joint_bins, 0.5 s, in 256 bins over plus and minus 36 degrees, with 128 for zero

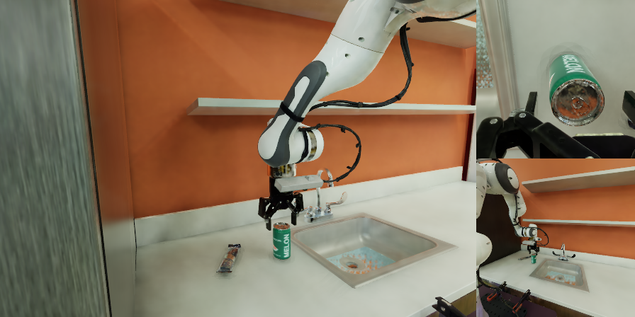R joints 10 18 -3 -126 1 145 6, 552 71 102, 1 -1 -100, 2 100 -1, 84. Camera -45 457 415, 92 -38 -13, -38 -92 -3

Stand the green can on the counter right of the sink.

127 131 128 128 128 131 128 255
